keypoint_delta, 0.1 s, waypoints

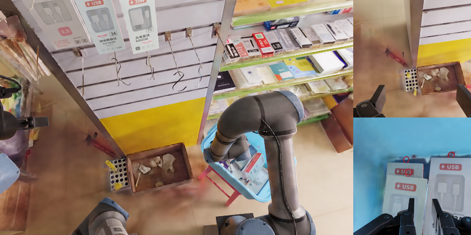R 352 1236 492, 22 95 21, 68 0 -73, 25. L -444 591 286, -4 88 48, 100 -1 10, 88. Camera 1869, 0 89 46, 100 0 0

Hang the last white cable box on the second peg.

R499501502504500494498500501
